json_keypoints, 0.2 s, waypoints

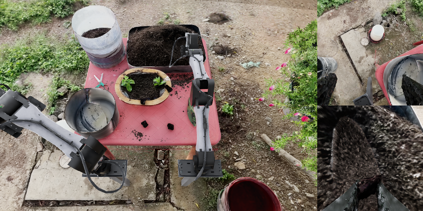R 708 -208 83, 78 2 -62, 2 -100 0, 24. L 128 466 312, 24 44 -87, 88 -48 0, 94. Camera -164 -36 962, 47 1 -88, 0 -100 -1
{"right": {"points": [613.9, -210.3, 157.6, 707.2, -186.0, 82.7, 708.1, -230.4, 82.7]}, "left": {"points": [99.3, 414.0, 416.2, 177.7, 439.1, 312.0, 77.6, 493.7, 312.2]}}

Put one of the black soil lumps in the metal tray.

{"right": {"points": [615.5, -210.1, 158.8, 710.0, -186.7, 85.7, 711.2, -227.7, 85.6]}, "left": {"points": [99.4, 414.2, 416.3, 177.7, 439.1, 311.9, 77.7, 493.7, 312.1]}}
